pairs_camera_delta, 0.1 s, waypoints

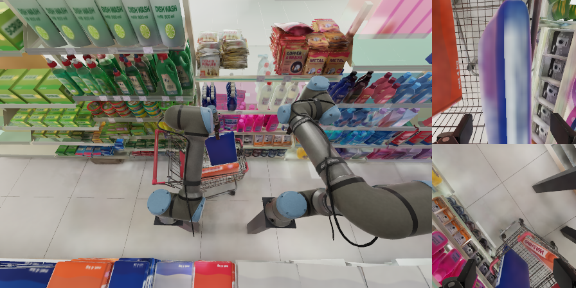R 419 -87 959, 2 52 85, -58 70 -41, 88. L 16 -73 1454, 15 53 83, -10 -83 55, 87. Camera 740, -3 -51 -86

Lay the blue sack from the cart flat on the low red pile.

R: position x=+0 y=+0 z=-1 rotation rx=+0.2 ry=+0.5 rz=+0.2 | L: position x=+4 y=+10 z=+17 rotation rx=+0.4 ry=+0.1 rz=-0.1 grip=+1
